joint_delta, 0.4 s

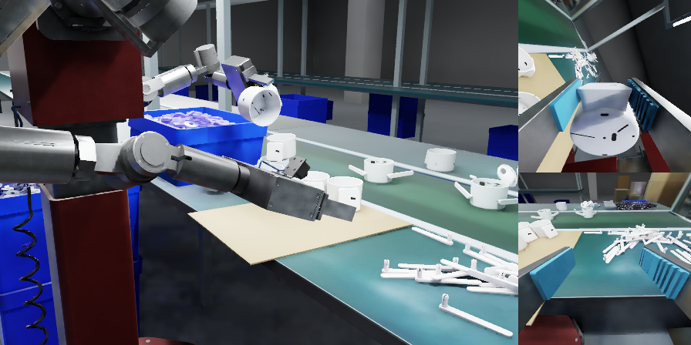R joints 46 -94 81 123 -34 -13 -155, 279 -387 154, 93 0 -38, 0 -100 1, 74. L joints -124 -104 81 -76 -69 95 9, 469 56 281, 3 -100 -8, -45 -9 89, 52. Camera -183 -924 389, 51 82 -25, 85 -53 0

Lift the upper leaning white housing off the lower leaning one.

R513502494500520489508500 L500500500500500500500460
